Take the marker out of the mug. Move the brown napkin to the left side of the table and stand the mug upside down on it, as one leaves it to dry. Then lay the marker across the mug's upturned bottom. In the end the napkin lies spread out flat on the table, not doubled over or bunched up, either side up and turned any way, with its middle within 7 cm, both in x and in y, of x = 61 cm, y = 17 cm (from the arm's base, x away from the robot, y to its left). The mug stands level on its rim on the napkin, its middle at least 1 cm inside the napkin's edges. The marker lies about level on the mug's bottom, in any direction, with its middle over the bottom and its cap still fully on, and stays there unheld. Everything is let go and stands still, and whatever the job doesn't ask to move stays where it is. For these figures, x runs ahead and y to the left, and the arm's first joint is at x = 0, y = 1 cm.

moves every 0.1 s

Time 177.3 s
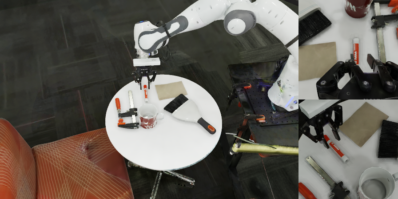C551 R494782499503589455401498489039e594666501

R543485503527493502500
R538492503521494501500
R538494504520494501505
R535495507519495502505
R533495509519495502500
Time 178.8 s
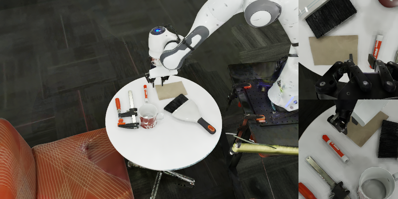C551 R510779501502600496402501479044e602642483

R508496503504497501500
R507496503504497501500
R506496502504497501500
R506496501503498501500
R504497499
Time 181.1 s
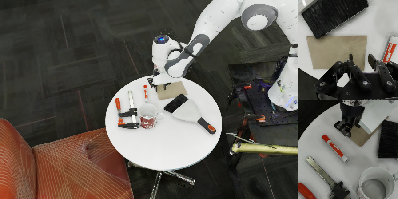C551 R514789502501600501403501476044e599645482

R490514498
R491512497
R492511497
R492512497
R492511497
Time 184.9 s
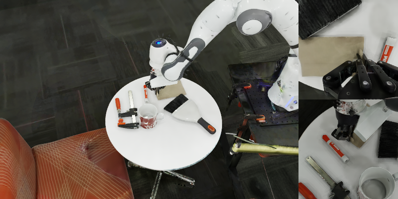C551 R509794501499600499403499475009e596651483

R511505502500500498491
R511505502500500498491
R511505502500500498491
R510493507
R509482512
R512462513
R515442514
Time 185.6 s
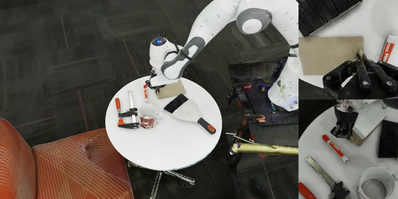C551 R510792503499600499403499475009e597649483

R518423510
R518432504
R523428501
R527426500
R529420502
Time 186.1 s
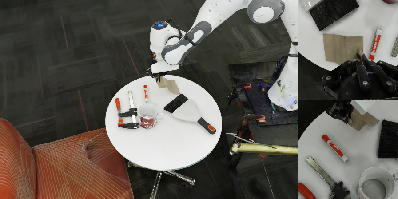C551 R511771506499600498403499476009e605637483

R531414502
R528433501
R530433501503499498491
R535436491503497498491
R539433482503496498491
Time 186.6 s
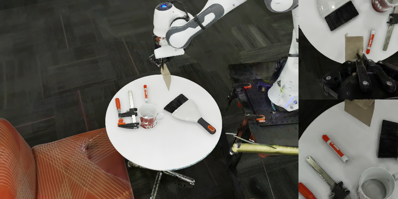C551 R514751506499600497403498475009e616626482

R541445470503494498491
R543460462503494499491
R543475459503493499491
R537485469503496499491
R535489470504496499491
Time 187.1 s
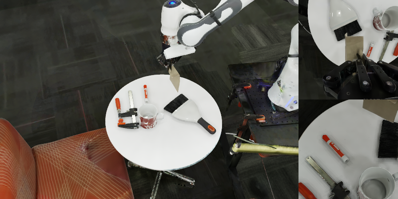C551 R524740491501600496406500465009e628617478

R533490469504496500491
R533491464504495501491
R528490470504497501491
R529489469504497502491
R529489468504496502491
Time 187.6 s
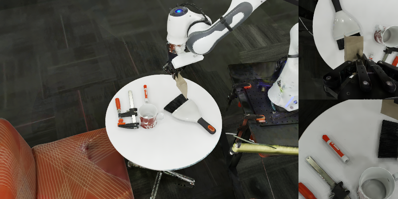C551 R530740479502600497409501459009e632615475

R531490464504496502491
R528490472503497502491
R528490471503497502491
R528490470503496502491
R530491465504495502491
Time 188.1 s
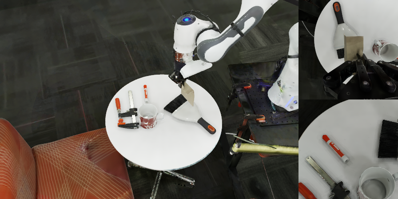C551 R536740466503600496413501452009e637613473

R526491472504497502491
R526492471504497503491
R526492470503496503491
R527493466503496503491
R524492474503497503491
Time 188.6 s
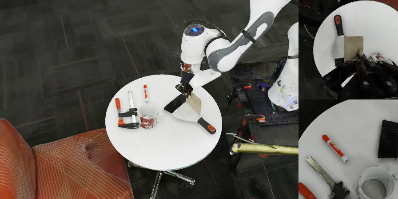C551 R543741449503600497417500444009e641612470

R517496473504498503491
R510500471504498503491
R505503468504497502491
R494509468503498502491
R483514470503500502491
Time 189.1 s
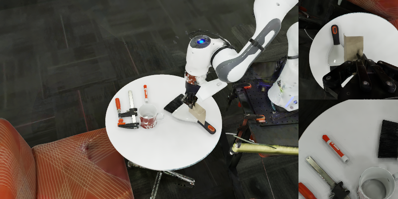C551 R546742437502600497420500439009e641612467

R475516476503501502491
R469519479504501502491
R465520480504502502491
R465518481504502502491
R464518479503502502491
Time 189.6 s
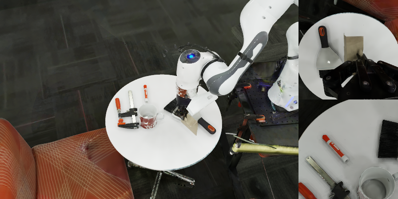C551 R536751426502600497421500439009e627619462

R462517478503502502491
R464515480503502502491
R464517480504502502491
R464519480504502501491
R468517483504502501491
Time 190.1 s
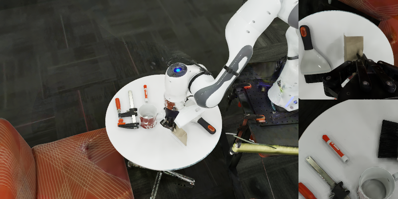C551 R525759418502600496421499439009e617628458

R469520484504502501491
R470522485505502501491
R475517489505502501491
R475520488505502501491
R474522488505502501491
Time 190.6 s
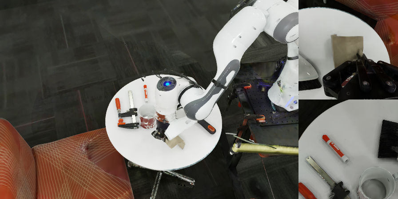C551 R517770411502600495421498439009e607639454

R478515492505501501491
R478520492505501501491
R478522493506501501491
R481516496506502501491
R483517496506502502491
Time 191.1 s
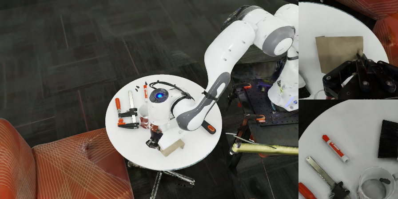C551 R511780407502600495421499439009e601650450

R485515497506502502491
R486514498505501502491
R488507500505501502491
R489505501505501502491
R490502501505501502491
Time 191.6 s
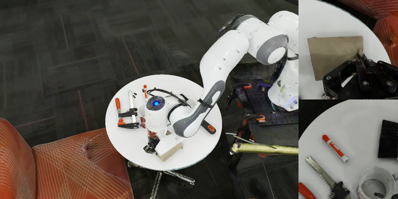C551 R508789405503600495421499439009e597658448

R491501501505501502491
R491500501505501502491
R492500501505501502491
R492499501505501502491
R492499501505501503491
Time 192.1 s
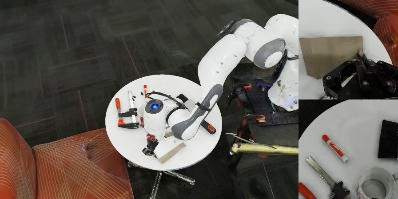C551 R507793404503600495420499439009e596662448

R493497501505501503491
R493495502505501503491
R494495502505501502491
R494495502505501502521
R495495503505501502521
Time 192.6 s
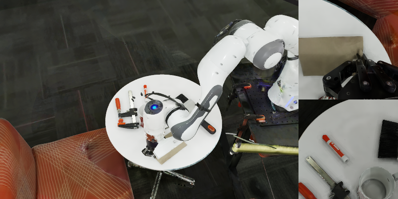C551 R506794404503600495421499439009e596663448

R496495503505501502521
R498496503505501502513
R499496503504501501500
R500495502
R500495501
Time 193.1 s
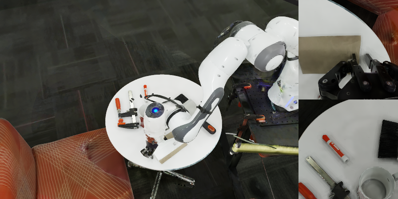C551 R505793404500600500420500440030e597663446

R500496501
R500497501
R501497501
R501498500
R502498500
R502498500
R502498500
R502498500
R502499500
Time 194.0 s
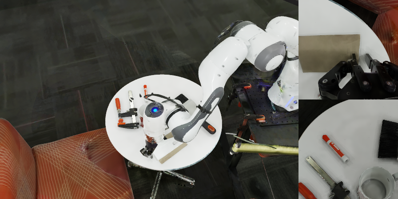C551 R505792405500600500420500440030e597663446

R502499500
R502500500
R502500500
R502500500
hold
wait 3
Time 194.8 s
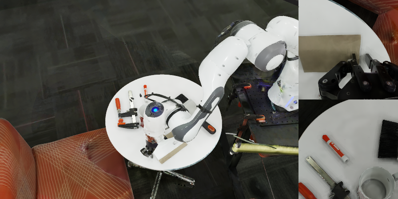C551 R505792405501600501420501440030e597662446

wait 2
R500479500
R499458500
R501438503500499500500
R504427506500497500500
R510428518502492502500
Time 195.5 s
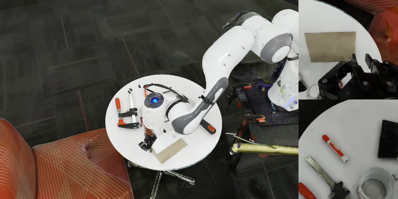C551 R503776405499600500420499440030e600653448

R516434529503487504500
R520451539505483506500
R522464545506481507500
R518478538505483506500
R518487539505482507500
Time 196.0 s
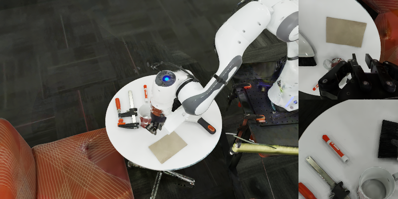C551 R508759417493600505433498426030e610636454

R516490541505480509500
R512494533504484508500
R513495536504483508508
R513495538505481508508
R510496531504484507506
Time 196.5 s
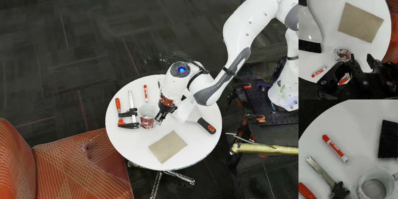C551 R513758430483598508449498414038e616628458

R511498534504484508500
R510500533504483508500
R508500530504484507500
R507504527503486506500
R504505521503488506500
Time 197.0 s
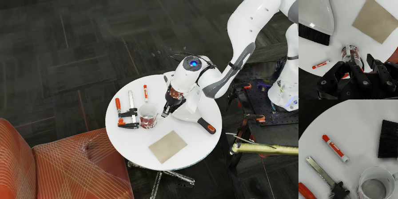C551 R518759441475596509465499406038e620624462

R501507517502490505500
R500507514502492505500
R498505511502493504500
R496504509502493504500
R495503508501494504500
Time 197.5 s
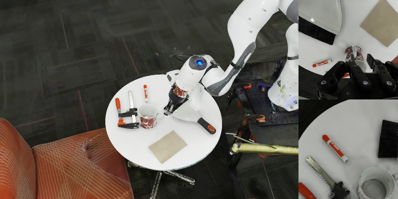C551 R520762446471595508472500404038e620624463

R494503507501494504500
R494504508501494504500
R493504506502495503500
R492502504501496503500
R491501501501497503500
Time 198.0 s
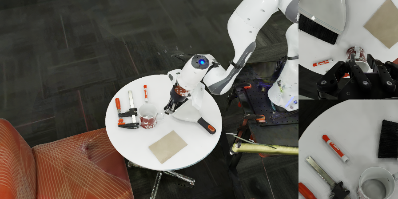C551 R521764448469595508475500403038e620624463

R491501500501497502500
R491501500501497502500
R490501500501497502500
R491501500501498502500
R492501500
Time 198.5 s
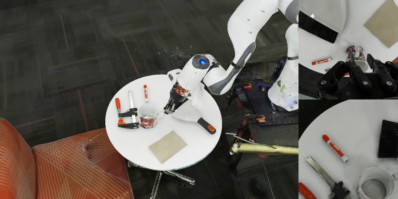C551 R520763449468594508477500403038e619624463

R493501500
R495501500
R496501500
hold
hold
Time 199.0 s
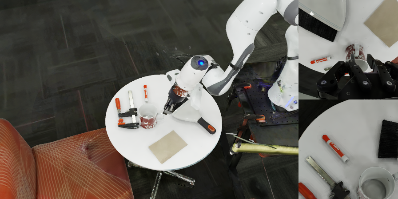C551 R519764448467594508478500403038e618625462

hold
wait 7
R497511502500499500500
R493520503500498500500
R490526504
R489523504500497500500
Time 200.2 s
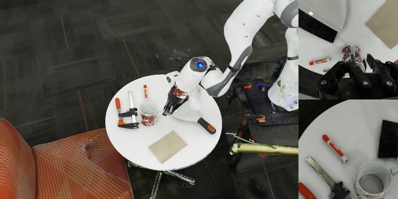C551 R518768449467594508479501402038e616627461

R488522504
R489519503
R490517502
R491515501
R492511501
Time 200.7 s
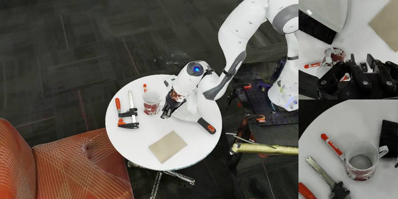C551 R516774449468594507480501402038e611632460

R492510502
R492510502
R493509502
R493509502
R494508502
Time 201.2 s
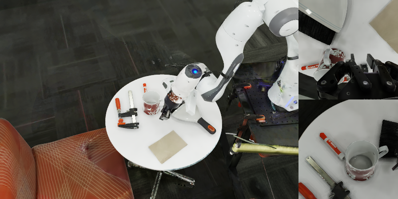C551 R515777450467594507480501402038e609634460

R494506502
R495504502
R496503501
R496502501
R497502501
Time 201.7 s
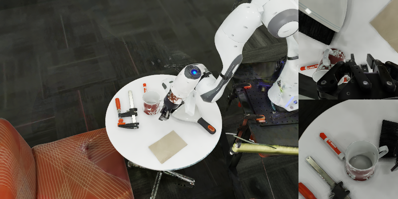C551 R514778450467594507480501402038e608635460

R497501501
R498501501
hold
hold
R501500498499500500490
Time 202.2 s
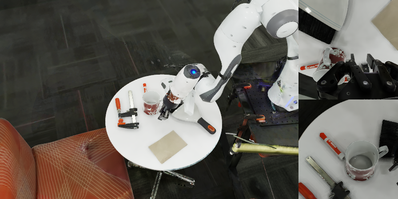C551 R513778451467594507480501402038e608636460

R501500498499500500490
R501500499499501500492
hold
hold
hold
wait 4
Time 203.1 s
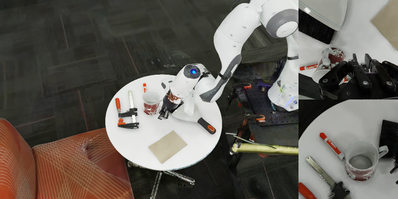C551 R513778450467594507480500402028e608636460

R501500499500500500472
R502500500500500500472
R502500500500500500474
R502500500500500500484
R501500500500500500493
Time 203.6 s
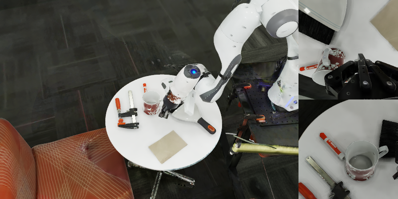C551 R513778450467594506480500402000e608636460

hold
hold
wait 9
R508482505500500500517
R516464509500500500517
R522455524501501500530
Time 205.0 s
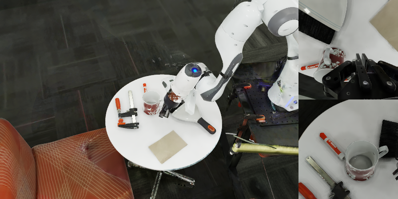C551 R514777450466594506480499402011e609634461

R528452539501502499520
R527464543501502498522
R523477539501502498513
R519488529501501498510
R514494519
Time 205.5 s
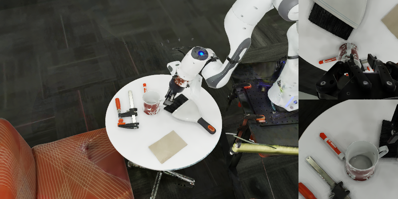C551 R520765464466594508477499403041e618625468

R510496513
R507496511
R505495511500500499500
R505494511
R504494511
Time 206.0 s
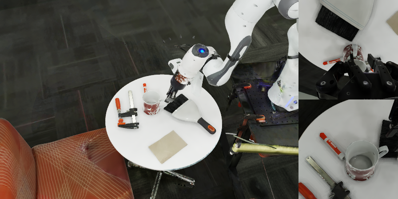C551 R521765468467594508476500403041e619624469

R504494508
R504495505
R503495502
R503495501
R502495500
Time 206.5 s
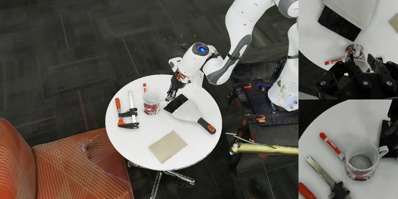C551 R522765469467594508476500403041e619623470

R502495501
R502496501
R501497501
hold
hold
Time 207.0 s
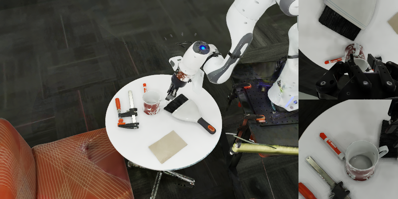C551 R522763470467594508477500403041e620623471

hold
hold
hold
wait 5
R495512501
R492521502
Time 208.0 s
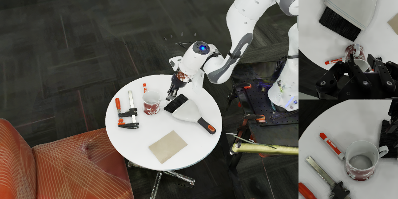C551 R523764470468594508476500403041e620623471

R489528503
R488526503
R485526502
R484523502
R485521501
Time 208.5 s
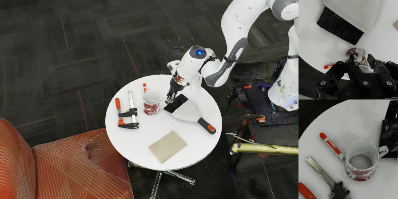C551 R522771471469595508476501403041e615627471

R485519501
R487516501
R487515501
R488514500
R488513500
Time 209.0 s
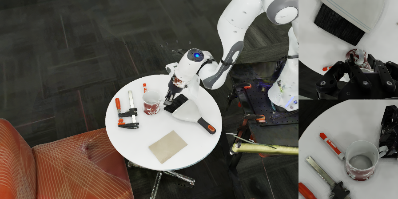C551 R520775471469595508476501403041e611630470

R489513500
R490512500
R491510500500500503493
R491508500500501503493
R492507500500501502495
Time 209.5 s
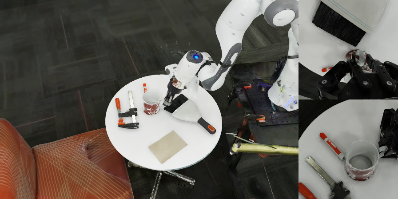C551 R519777471469595508476501403034e610632470

R492506500
R492505500
R493505500
R495504500
R498503499
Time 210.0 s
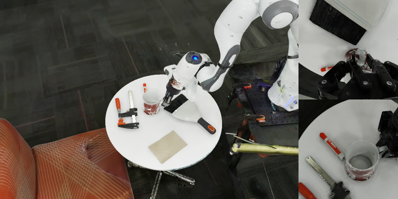C551 R518778471468594508476501403035e609633469

hold
hold
R501498500500500500493
R501498500500500500493
R501498500500500500494
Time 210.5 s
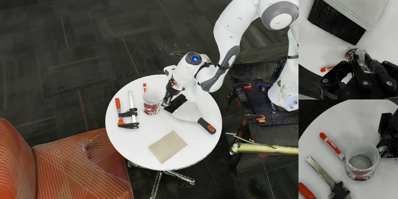C551 R517779471468594508476500403027e608634468

hold
hold
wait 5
R501499500500500500472
R501499500500500500472
R502500500500500500475
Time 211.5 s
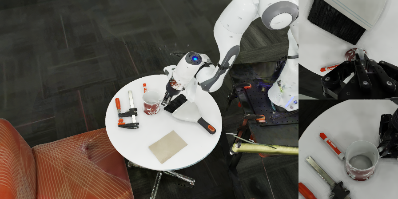C551 R517778471467594508475500403015e608633468

R502500500500500500484
R502500500500500500486
R502500500500499500486
R502500501500499500486
hold
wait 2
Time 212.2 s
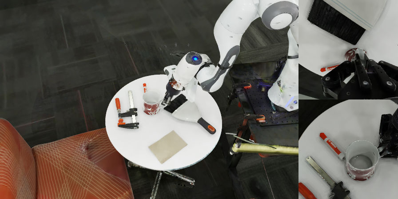C551 R517778471467594508475500403014e608633468

hold
hold
hold
hold
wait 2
R499484500500500499490
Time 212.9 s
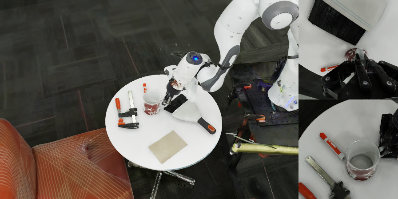C551 R518778471467594508476500403014e608633468

R499468500
R497457495498506493490
R495451490496512488490
R492455486494516484490
R488462483492517483490
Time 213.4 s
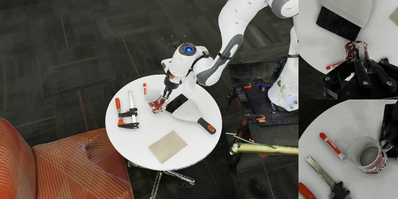C551 R518766470480597509465501406014e615627474

R486474481490517482490
R484484480489518482490
R482489480488518482490
R479493480486518482490
R477496479485519483490
